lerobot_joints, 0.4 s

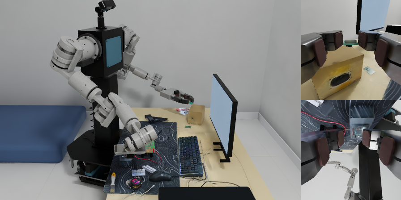R joints 148 -85 -15 -38 146 -126 -154, 332 -339 101, -35 74 -57, -91 -41 3, 52. L joints -56 -66 74 -89 -143 52 123, 510 439 171, 87 -50 -3, -50 -87 -2, 38. Camera 940 -1678 962, -32 88 -34, 94 34 0
{"right_j1.pos": 147.7, "right_j2.pos": -85.3, "right_j3.pos": -14.9, "right_j4.pos": -38.4, "right_j5.pos": 145.9, "right_j6.pos": -126.1, "right_j7.pos": -153.5, "right_grip.pos": 51, "left_j1.pos": -56.1, "left_j2.pos": -66.0, "left_j3.pos": 73.9, "left_j4.pos": -89.1, "left_j5.pos": -143.4, "left_j6.pos": 51.8, "left_j7.pos": 123.2, "left_grip.pos": 37}

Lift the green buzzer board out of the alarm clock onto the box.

{"right_j1.pos": 147.7, "right_j2.pos": -85.3, "right_j3.pos": -15.0, "right_j4.pos": -38.4, "right_j5.pos": 145.9, "right_j6.pos": -126.1, "right_j7.pos": -153.5, "right_grip.pos": 51, "left_j1.pos": -62.3, "left_j2.pos": -66.2, "left_j3.pos": 78.3, "left_j4.pos": -86.2, "left_j5.pos": -141.6, "left_j6.pos": 48.4, "left_j7.pos": 122.6, "left_grip.pos": 37}
